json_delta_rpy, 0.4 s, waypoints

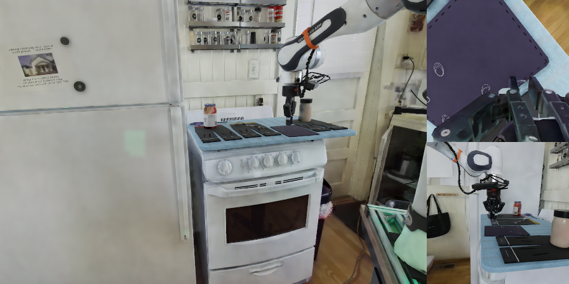R 389 393 104, 0 0 -100, -99 17 0, 18. Camera -641 331 311, 88 37 -28, 38 -92 -4

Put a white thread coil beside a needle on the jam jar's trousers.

{"arm": {"position": {"x": -74.5, "y": 118.3, "z": 6.6}, "rotation": {"roll": -0.3, "pitch": -0.1, "yaw": -17.3}, "grip": 0.00}}
